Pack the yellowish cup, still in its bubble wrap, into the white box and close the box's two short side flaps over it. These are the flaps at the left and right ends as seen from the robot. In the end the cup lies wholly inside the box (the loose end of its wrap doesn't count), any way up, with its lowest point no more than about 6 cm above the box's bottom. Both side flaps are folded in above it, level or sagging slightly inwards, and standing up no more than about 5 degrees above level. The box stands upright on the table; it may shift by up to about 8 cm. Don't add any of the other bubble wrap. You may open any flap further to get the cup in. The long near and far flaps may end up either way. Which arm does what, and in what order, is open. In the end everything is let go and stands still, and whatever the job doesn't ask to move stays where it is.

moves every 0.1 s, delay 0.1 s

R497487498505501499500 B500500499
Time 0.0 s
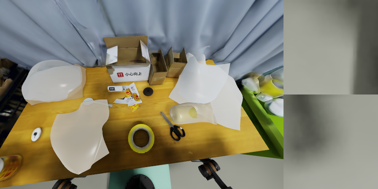C563 R610729228502599513600497501072e614614152 L399726207499599511600501500072e395607138

R497473495510503499500
R493456491516504500500e500465453
R489442488521505500500e490453442
R488438485520504502500
R489439485519504504500
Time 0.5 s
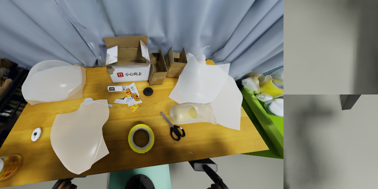C563 R606710228504592538600497496072e610602136 L399727207499599511600501500072e395607138

R489438486518503507500
R489438486516502509500
R490438487515500510500
R489437488515499512500
R490437489513497515500
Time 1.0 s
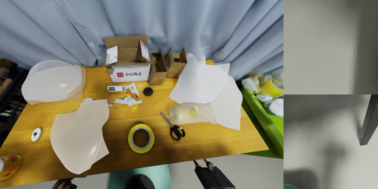C563 R597675224492572569599515495072e597573115 L399727207499599511600501500072e395607138

R490438491511495516500
R489438492510492517500
R489438493509491519500
R488438495508488520500
R489439496506486521500
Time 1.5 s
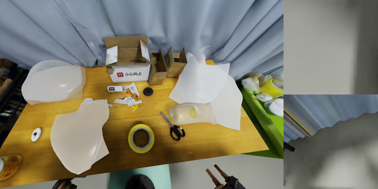C563 R591640220464547581588546512072e616548109 L399726207499599511600501500072e395607138

R489440498503484522500
R488441501502483522500
R488442505500481521500
R488444508498479519500
R488448513495477517500e574486568
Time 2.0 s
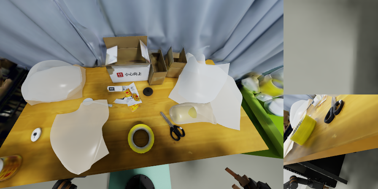C563 R584603221424515564548578539072e656534128 L399726207499599511600501500072e395607138

R488452518492475515500e571489582
R486460525490474509500
R486468531489474504500
R485478538488476497500
R484487544487477490500
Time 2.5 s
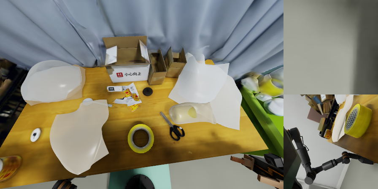C563 R577581235403506522514592535072e686526174 L399726207499599511600501500072e395607138

R485496546488482484500
R485503548489486479500
R487506550491493476500
R489510551493498473500
R492510551494504472500
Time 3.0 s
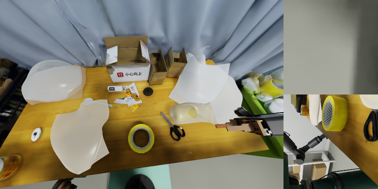C563 R571581262410542495541589519072e680502224 L399726207499599511600501500072e395607138

R493511550496507471500
R495508535499506478500
R497506522500504485500
R498504510499502493500
R499502501
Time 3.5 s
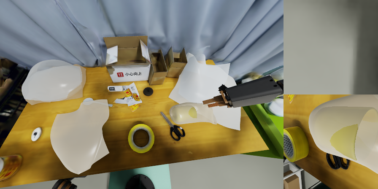C563 R569584283433574500573567509072e658480240 L399726207499599511600501500072e395607138

R499501499
hold
hold
R500502499
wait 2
R493514493503500500500
R487527486507500500500
R483531482505499501500
R482531485504499501500
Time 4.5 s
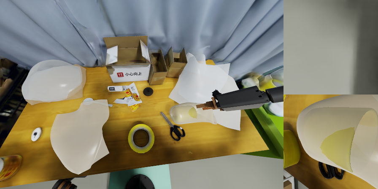C563 R565592280434575506575565513072e660485244 L399726207499599511600501500072e395607138

R481523491
R479516497
R488509499
R497502498
hold
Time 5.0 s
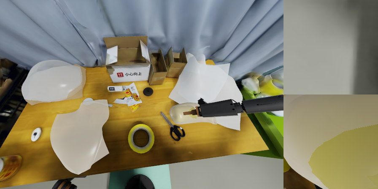C563 R557602277433574507574565516072e663499254 L399726207499599511600501500072e395607138

hold
R498496499500500501460
R496492498501499501460
R487488497501499500460
R479484496500500500460
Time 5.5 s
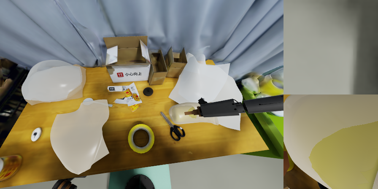C563 R556600277433574507574566516046e662498254 L399726207499599511600501500072e395607138

R474485495500500500460
R472488496500500500471
R477494497500499500481
R483498498500499500491
R485492502500498500491
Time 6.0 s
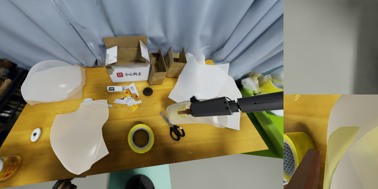C563 R543593276433574508574565517009e652493259 L399726207499599511600501500072e395607138

R485483506500497499491
R477469515501496496491
R468458521501495494491
R466455525503496490491
R466456527505497487491
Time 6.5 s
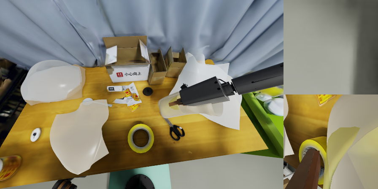C563 R532581280435576502575563520009e633474256 L399726207499599511600501500072e395607138

R466458529507499485491
R467457530507502484491
R466461531508504483491
R466465533510506483491e416504463
R465468537511507486491
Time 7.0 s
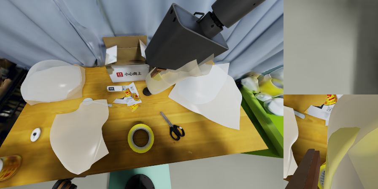C563 R511555297461591513591535522009e581456232 L399726207499599511600501500072e395607138

R464473539511508488491
R464478542510508493491
R463482545509507497491
R472490533506505499491
R481495522504503501491
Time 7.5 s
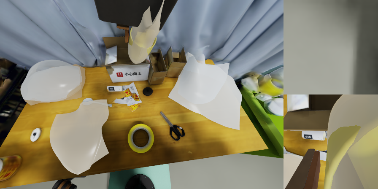C563 R492541318478592533597519512009e553468230 L399726207499599511600501500072e395607138

R491499511
R498500503
hold
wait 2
R509500497500501500491 B503503505
R518500493500502500491 B507506510
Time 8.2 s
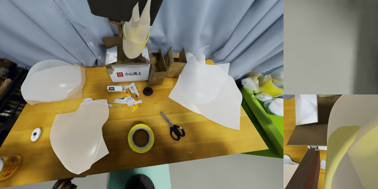C563 R489541322478591536598519510009e551471234 L399726207499599511600501500072e395607138

R521500492500503500491 B511509515
R521500492 B513512517
R521498492500502500491 B514513519
R521499491500503500491 B515513519
R521500491 B515513519
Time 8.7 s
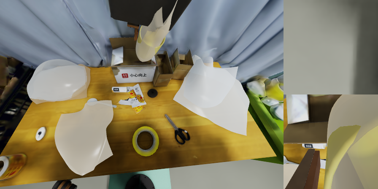C563 R497541319481591537598519505009e551464227 L394726208499599511600501500072e390606139

R521499491500502500491 B515513519
R520499491500503500491 B515513519
R520499491500503500491 B514513519
R520500491 B514513519
R520499491500502500491 B514512519
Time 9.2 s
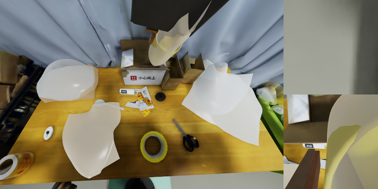C563 R509542314482591537598519500009e557459220 L395727208499599511600501500072e391607139

R520499490500503500491 B515512519
R520499490500503500491 B515512519
R511499495 B511510514
R502499499 B507507509
B504504505
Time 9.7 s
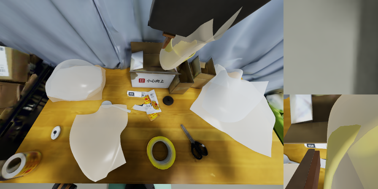C563 R521540305483591538598519497009e566455210 L400726203499599511600501501072e397606134

hold
hold
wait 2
R493509520503500495491
R485518539506500490491
R484526539505500489491
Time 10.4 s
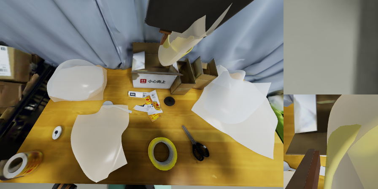C562 R516540314486590540599517497009e558456217 L395725209499599511600501500072e391606140

R486531535503500490491
R491540526498500493491
R494549517495500495491
R498551514493500498491
R499550513491499499491
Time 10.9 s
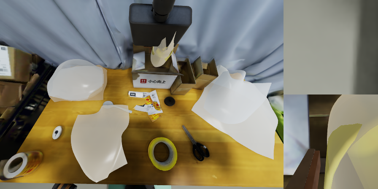C562 R510559331501591541600501496009e544473235 L395725209499599511600501500072e391606140

R500551511490500500491
R500551509489500500491
R500543506490500500491
R500537503492500501491
R500530502494500501491
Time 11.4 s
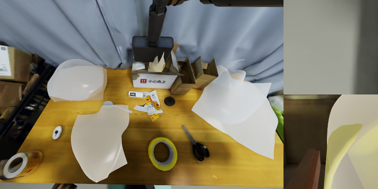C562 R509585336501597524600500497009e545489255 L395725209499599511600501500072e391606140

R500527501495500500491
R500515501
R500504500
hold
hold
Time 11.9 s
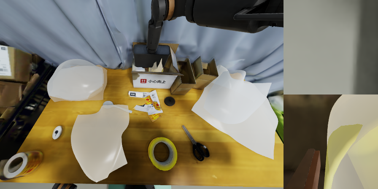C562 R509596337501598517600500498009e546497262 L395725209499599511600501500072e391606140

R500499500500501500522
R501499500500501500522
R503476497505500500515
R505453493510500500500
R505444492511501500500
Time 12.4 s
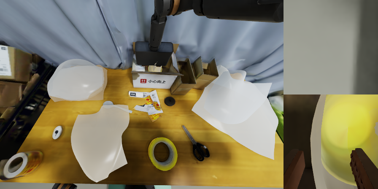C562 R511588336501597523600500497030e547491257 L395725209499599511600501500072e391606140

R505446491510501499500
R522456498507500499500
R538467503
R548481503
R551493501
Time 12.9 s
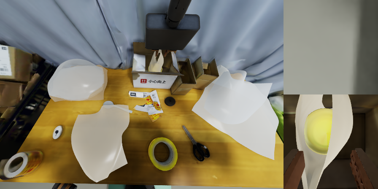C562 R523566335502594535600499497030e550473243 L395725209499599511600501500072e391606140

R526507499
R500518500
R491521499
R489521499
R490521500
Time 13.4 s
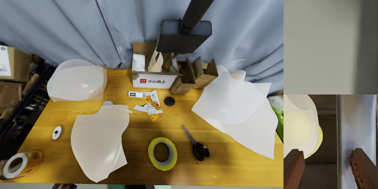C562 R530571335502594535600499497030e554471244 L395725209499599511600501500072e391606140

R493522500
R498519499
R501517499
R500509500
R500502499
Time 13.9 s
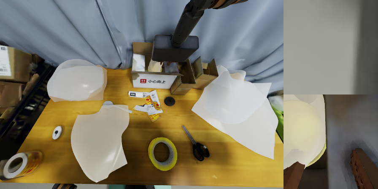C562 R528581335502594535600500497030e552475247 L395725209499599511600501500072e391606140

hold
hold
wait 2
R499480498
R499460495
R502456488
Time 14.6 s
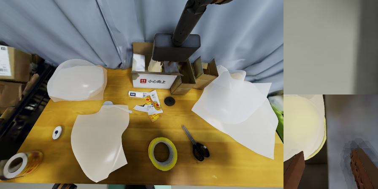C562 R528577334502594534600499497030e552473244 L395725209499599511600501500072e391606140

R505458481502500500500
R508463475504500500500
R510467470504500500500
R509471471504500500500
R508475475504500500500
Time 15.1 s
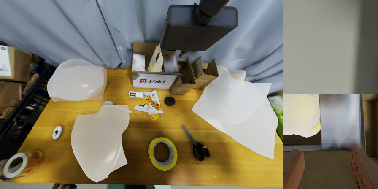C563 R532556322502592539600500496030e555462227 L395725209499599511600501500072e391606140

R505487486
R501496498
hold
hold
hold
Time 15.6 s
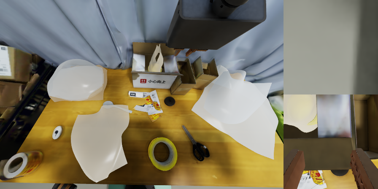C562 R533551317502591541600500496030e556458218 L395725209499599511600501500072e391606140

hold
hold
hold
hold
hold
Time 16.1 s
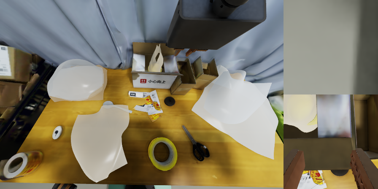C562 R533551317502591541600500496030e556458218 L395725209499599511600501500072e391606140

hold
hold
hold
hold
hold
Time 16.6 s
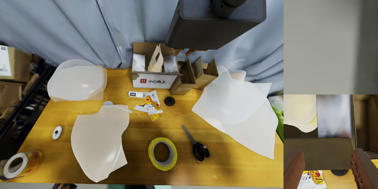C562 R533551317502591541600500496030e556458218 L395725209499599511600501500072e391606140

done
